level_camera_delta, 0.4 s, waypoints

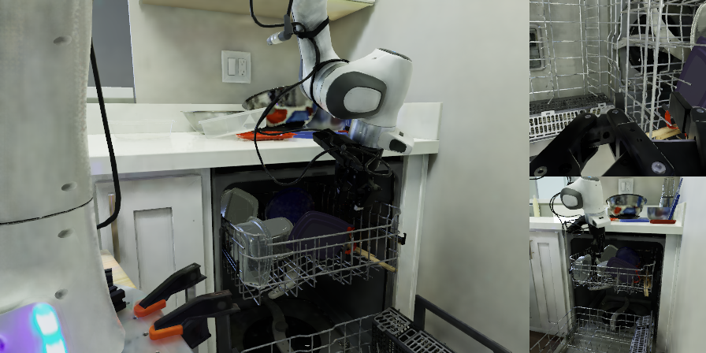R 194 227 752, -13 95 29, -36 -32 87, 47. Camera 93, 0 20 98, 100 0 0

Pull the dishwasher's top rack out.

R479606564502502499501
